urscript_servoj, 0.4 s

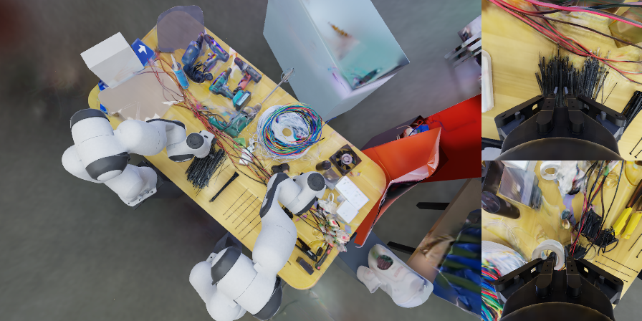R joints 7 12 -2 -129 1 141 25, 537 -265 129, -1 0 -100, -92 -40 1, 17. L joints 9 5 -27 -164 12 168 -94, 327 182 36, 0 1 -100, 32 -95 -1, 13. Camera 294 -117 1406, 11 10 -99, 72 -69 1
servoj([0.1247, 0.2168, -0.0411, -2.2462, 0.0170, 2.4522, 0.4431]) # right
rq_move(205) # right
servoj([0.1526, 0.0837, -0.4788, -2.8594, 0.2068, 2.9256, -1.6398]) # left
rq_move(216) # left

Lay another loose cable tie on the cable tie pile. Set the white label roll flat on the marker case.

servoj([0.1784, 0.1799, -0.0003, -2.3009, -0.0003, 2.4742, 0.4906]) # right
rq_move(254) # right
servoj([0.1860, -0.0441, -0.5748, -2.8680, -0.0904, 2.8248, -1.4110]) # left
rq_move(206) # left
